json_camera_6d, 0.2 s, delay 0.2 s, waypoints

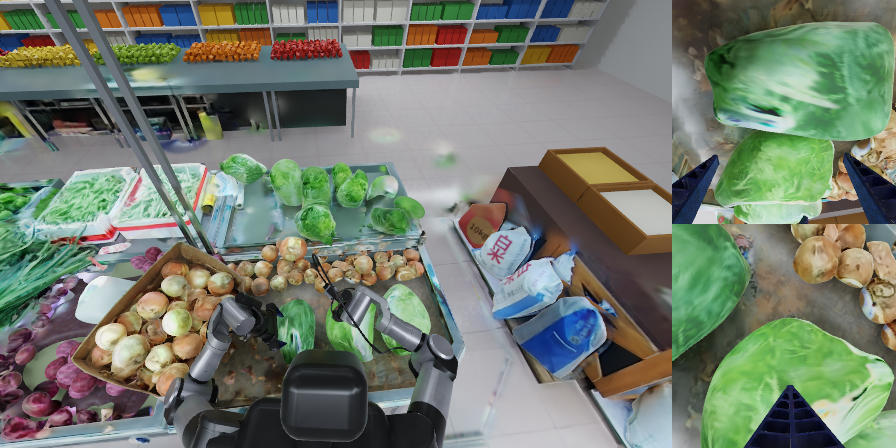R 24 346 1161, -23 27 94, 68 -65 35, 0. L -207 412 1100, 34 48 81, -21 -80 56, 103. Camera 1292, 0 -69 -72
{"right": {"position": [0.024, 0.346, 1.161], "rotation": [-0.699, -0.715, 0.036, 0.679, -0.646, 0.350], "gripper": 0.000}, "left": {"position": [-0.207, 0.412, 1.100], "rotation": [-0.918, 0.359, 0.168, -0.209, -0.800, 0.563], "gripper": 0.103}}

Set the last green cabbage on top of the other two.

{"right": {"position": [-0.025, 0.350, 1.171], "rotation": [-0.860, -0.502, -0.094, 0.445, -0.827, 0.344], "gripper": 0.000}, "left": {"position": [-0.207, 0.412, 1.100], "rotation": [-0.919, 0.358, 0.166, -0.210, -0.800, 0.562], "gripper": 0.103}}
